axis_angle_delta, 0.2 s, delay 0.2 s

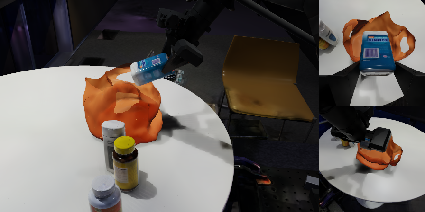R 413 -186 167, 58 7 -81, 21 -97 6, 53. Camera 357 527 474, 8 -85 -51, -100 -10 0

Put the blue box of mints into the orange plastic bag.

position: 5.6 -2.2 -5.2; rotation: 0.44 0.79 0.42 3.9; gripper: 1.3
